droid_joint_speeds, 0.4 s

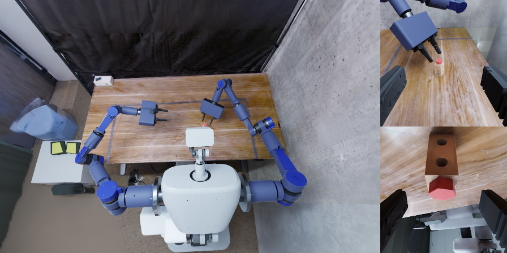R joints 18 90 55 -49 67 121 72, 480 -88 93, -51 30 -80, -51 -86 1, 54. L joints -19 50 -40 -95 -127 61 54, 458 182 252, -5 -96 -26, -100 6 0, 55. Camera -22 38 1186, 39 0 -92, -4 -100 -1

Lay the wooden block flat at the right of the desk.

[-0.04, -0.02, 0.00, -0.04, 0.00, -0.02, 0.00, 0.34, 0.00, 0.00, 0.00, 0.00, 0.00, 0.00, 0.00, 0.32]
